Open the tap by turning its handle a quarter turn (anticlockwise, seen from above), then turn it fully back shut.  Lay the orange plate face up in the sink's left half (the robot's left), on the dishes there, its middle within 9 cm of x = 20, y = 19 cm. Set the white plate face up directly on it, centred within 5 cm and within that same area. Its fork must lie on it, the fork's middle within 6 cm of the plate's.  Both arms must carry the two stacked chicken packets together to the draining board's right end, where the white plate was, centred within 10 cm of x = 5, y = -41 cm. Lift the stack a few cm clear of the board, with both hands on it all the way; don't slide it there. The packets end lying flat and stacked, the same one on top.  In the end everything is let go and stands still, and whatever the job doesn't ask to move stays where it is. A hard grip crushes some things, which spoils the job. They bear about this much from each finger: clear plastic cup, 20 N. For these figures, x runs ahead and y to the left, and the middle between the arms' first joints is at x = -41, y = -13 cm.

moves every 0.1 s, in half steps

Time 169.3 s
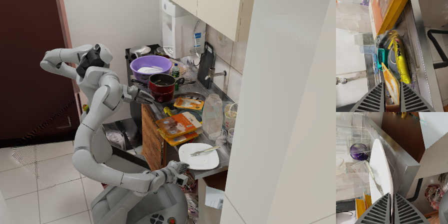C535 R528803560555543572472590468005e410743507 L477783693590543509457590499028e327700688

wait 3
R501496498
R501492498
R503482499502500496495
R502474501503500493495
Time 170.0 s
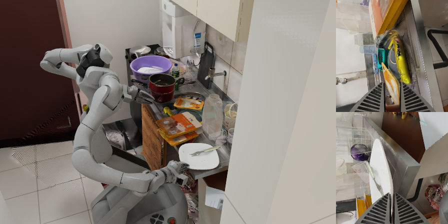C535 R528802559556542572473591468005e409743507 L477783693590543509457590499028e327700688

R500466504508500490495
R498466506511498489495
R498466506514496486495
R500464506514498486495
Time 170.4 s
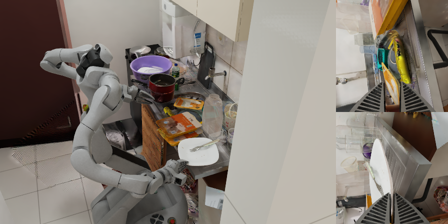C535 R527796560557532575480595475005e409743508 L477783693590543509457590499028e327700688

R504458510516498487495e502496494
R504458512515496489495e505492489
R498466514513496490495
R496464516513496490495
